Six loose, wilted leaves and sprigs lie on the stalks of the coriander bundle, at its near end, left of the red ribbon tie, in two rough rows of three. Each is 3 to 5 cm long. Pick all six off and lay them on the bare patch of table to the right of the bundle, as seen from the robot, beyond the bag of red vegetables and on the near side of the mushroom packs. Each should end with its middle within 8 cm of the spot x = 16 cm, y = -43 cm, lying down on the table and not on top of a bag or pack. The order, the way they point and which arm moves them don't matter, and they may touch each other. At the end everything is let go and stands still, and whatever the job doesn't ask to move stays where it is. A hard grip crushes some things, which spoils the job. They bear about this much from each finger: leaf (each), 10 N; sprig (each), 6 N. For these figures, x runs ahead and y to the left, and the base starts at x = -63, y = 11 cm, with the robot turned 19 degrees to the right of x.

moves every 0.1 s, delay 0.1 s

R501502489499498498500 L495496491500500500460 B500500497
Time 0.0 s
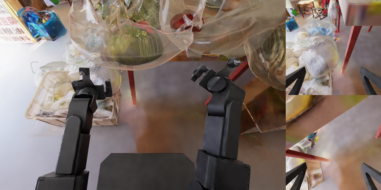C560 R562611334501562579585541467100e552610224 L447615333500540592600501500099e436608213

R501504478498497497500 L493492481500501500460
R504509458496495495500 L481486465500500501460
R504511447495493493500e534495447 L472481456500500502465
R504510441496493492500e539490440 L465474456501500502480
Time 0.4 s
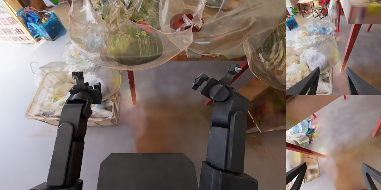C560 R563614323499565576588536470100e555609214 L443612325500541591600499500041e433606206

R504509441496490490500 L462470460501500502494
R501508441495491492500 L457468467493497502500
R501509442495492492500 L455469471486494502500
R504508441496492492500 L455461478490494502500
